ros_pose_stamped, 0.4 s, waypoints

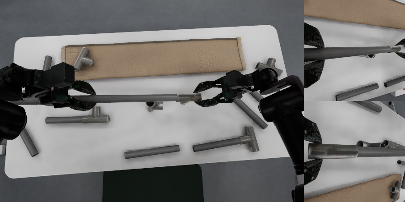R 507 -160 67, -5 73 -68, 100 8 2, 32. L 477 214 182, 2 -54 -84, -100 -8 3, 27. Camera 318 39 842, 22 -3 -97, -2 -100 3
right_pose: {position: {x: 0.5071, y: -0.1598, z: 0.0668}, orientation: {x: -0.619, y: -0.678, z: -0.274, w: 0.288}}
right_gripper: {position: 0.0322}
left_pose: {position: {x: 0.4766, y: 0.2140, z: 0.1816}, orientation: {x: 0.707, y: -0.650, z: 0.197, w: 0.200}}
left_gripper: {position: 0.0266}

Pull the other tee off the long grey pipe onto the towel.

right_pose: {position: {x: 0.5071, y: -0.1668, z: 0.0638}, orientation: {x: -0.625, y: -0.674, z: -0.271, w: 0.285}}
right_gripper: {position: 0.0000}
left_pose: {position: {x: 0.4794, y: 0.2341, z: 0.1868}, orientation: {x: 0.712, y: -0.646, z: 0.199, w: 0.192}}
left_gripper: {position: 0.0000}
